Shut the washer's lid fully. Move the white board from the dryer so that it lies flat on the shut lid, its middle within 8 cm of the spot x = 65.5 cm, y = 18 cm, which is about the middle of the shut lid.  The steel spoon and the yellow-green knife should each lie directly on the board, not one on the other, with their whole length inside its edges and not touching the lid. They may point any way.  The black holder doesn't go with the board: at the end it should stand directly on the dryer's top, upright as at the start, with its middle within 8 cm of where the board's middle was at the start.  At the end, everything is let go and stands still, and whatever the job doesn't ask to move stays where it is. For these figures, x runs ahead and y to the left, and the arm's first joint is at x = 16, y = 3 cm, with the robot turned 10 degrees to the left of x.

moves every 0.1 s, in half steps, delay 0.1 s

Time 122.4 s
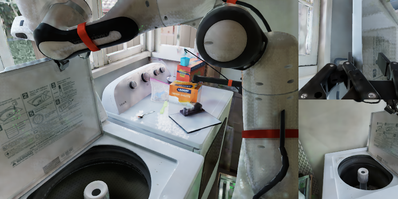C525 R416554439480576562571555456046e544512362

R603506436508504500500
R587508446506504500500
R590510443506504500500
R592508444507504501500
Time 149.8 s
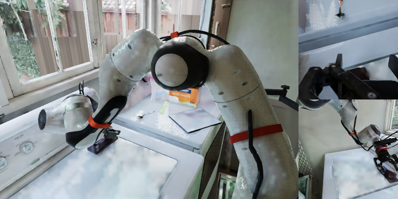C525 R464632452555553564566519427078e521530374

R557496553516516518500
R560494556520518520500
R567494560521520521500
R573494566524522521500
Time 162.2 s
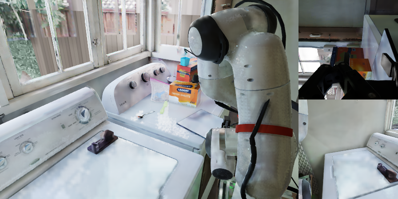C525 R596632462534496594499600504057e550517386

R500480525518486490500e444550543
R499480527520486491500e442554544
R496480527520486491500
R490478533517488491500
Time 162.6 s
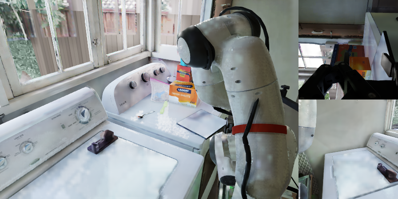C525 R598633460530493595500600507057e545522390

R485476535516490493500
R479472538516492493500
R478470540516492493500
R478468540514494494500
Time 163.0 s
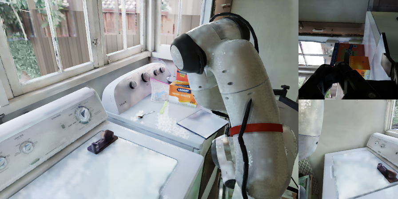C525 R599634460528493596501600507057e542525393

R479470541516494496500
R482476535513496496500e490510504
R487484527508498497500
R497494514
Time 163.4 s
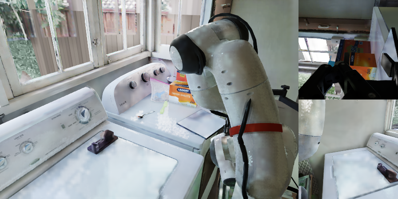C525 R596630464525487596502599513057e541525393

R501498504
R506498497
R506498494
R504498496
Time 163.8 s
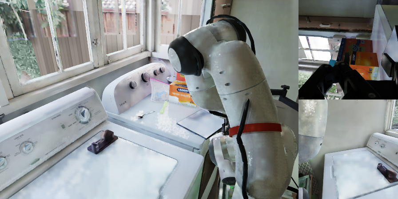C525 R596630465525486596503599514057e540526394

R501498496
hold
hold
hold
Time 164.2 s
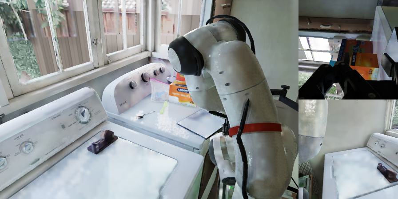C525 R596630465526486596503599514057e540527394

R500520497494496500500
R501542499489492503500
R501572499480486503500
R503592503476482504500e448570541
R507594504476482507500e442578541
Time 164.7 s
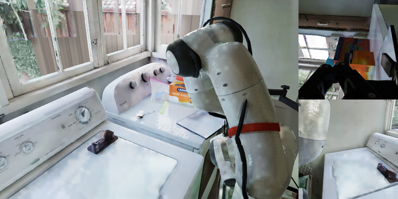C525 R596635464522490597503600509057e537530396

R497582520480486506500
R487566533486490506500
R478550540490492504500
R480538534492494506500e458534495
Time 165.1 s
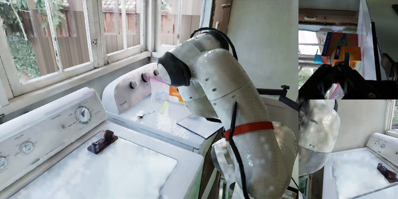C525 R595643466517496598502600503057e532537399

R482532530493496504500e460528489
R486526526493498504500
R492518523
R497514523e469520489
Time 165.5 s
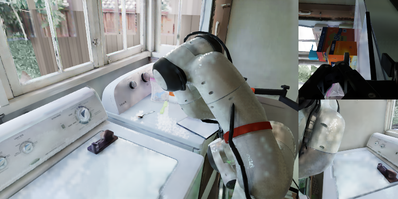C525 R591646469515499599501600501057e528539398

R500512523e472520489
R500512523
R500512520
R504510516
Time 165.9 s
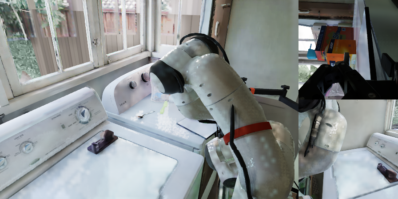C525 R589647471515499599501600501057e526540397

R510508513
R513508510e486514497
R511508508e486514497
R511508508
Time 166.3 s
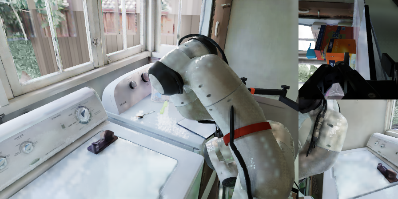C525 R589647472515499599501600501057e525541396

R507506507
R506504506
R503502503
hold
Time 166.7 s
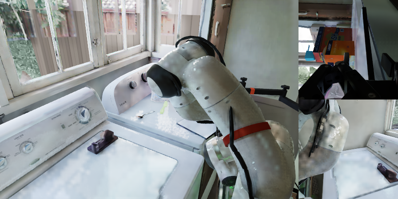C525 R590648473516500599500600500057e524542396

hold
hold
hold
R499500499500500500460
R499500499500500500460
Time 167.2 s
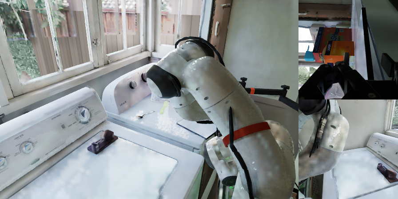C525 R590648473516500599500600500055e523542396

R499500499500500500460
R499500499500500500460e493506499
R494470500503506503465e510464473
R489438503506512506475
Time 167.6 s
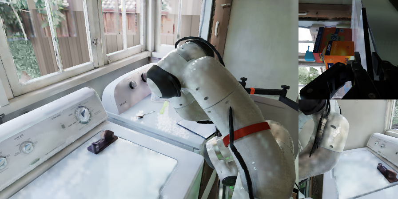C525 R590648473517500599500600500015e524540394

R467408496506526506485
R448384488504540504491
R426378469501550501491
R411384454497552503491
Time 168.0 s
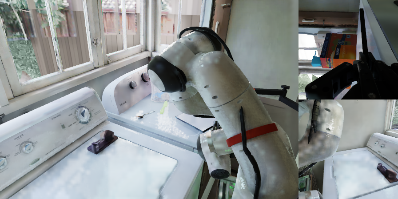C525 R585636474531496595500600504009e529529384

R413410440492542503491
R408432440490528504491
R418446438490520501491
R452460452493512499491
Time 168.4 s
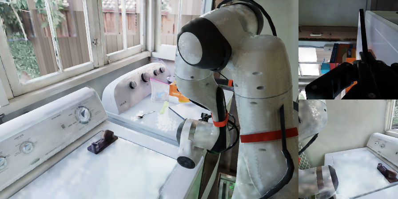C525 R570627467548500588498600501009e543514371

R454466452497506497491
R453464448500502494491
R443462441503500491491
R453462454504498490491
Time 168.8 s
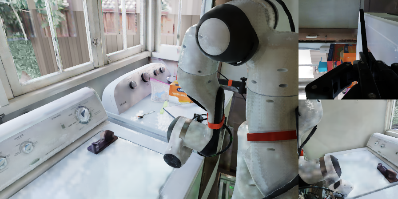C525 R562627460550505586496600497009e549510367

R450464451504494490491
R449466449504494490491
R443468441504492490491
R457466455506494491491
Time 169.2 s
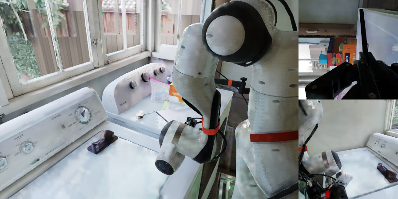C525 R552627452548505588497600495009e548510363

R454466455506492491491
R453466451506492491491
R445466442504490490491
R456466456506492491491
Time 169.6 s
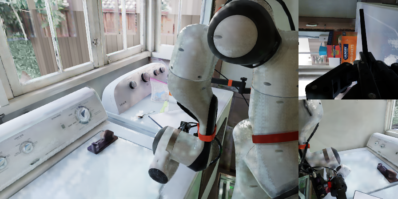C525 R544627444544506590498600494009e547510360

R453464454506492491491
R452464452506494491491
R442464445506494491491
R452462461508494491491
